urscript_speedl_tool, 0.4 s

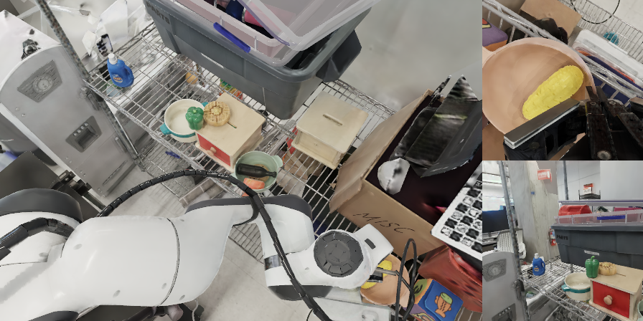R 261 842 129, 35 93 5, -92 34 18, 4. Camera 891, -1 89 46, 100 1 0

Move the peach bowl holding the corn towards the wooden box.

speedl(in_tool([-0.006, -0.015, 0.006, 0.00, 0.00, 0.00]), a=5)
rq_move(255)
